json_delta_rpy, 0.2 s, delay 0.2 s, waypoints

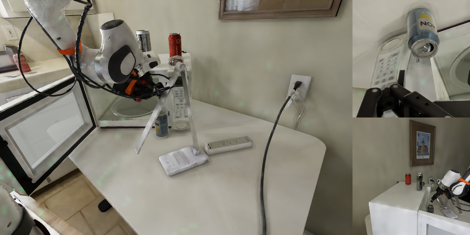R 584 31 202, 47 3 -88, -4 100 1, 88. Camera 12 -407 519, 75 43 -50, 47 -88 -5

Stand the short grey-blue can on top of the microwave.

{"arm": {"position": {"x": -2.4, "y": -4.7, "z": -25.9}, "rotation": {"roll": -0.6, "pitch": 0.9, "yaw": -2.0}}}
